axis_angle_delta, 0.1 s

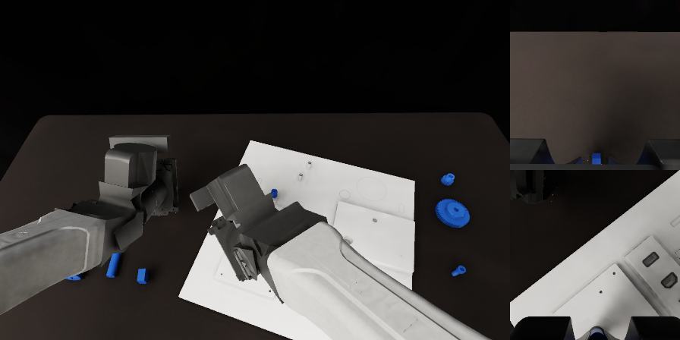R 357 -22 41, 39 25 -89, 54 -84 0, 13. L 504 150 25, 79 1 -62, 1 -100 0, 30. Camera 175 -36 559, 59 0 -80, 0 -100 -1

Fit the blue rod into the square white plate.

right position: -0.3 -0.2 -0.3; rotation: 0.48 -0.88 0.00 4.9; gripper: 0.0
left position: 0.0 0.0 0.0; gripper: 3.0
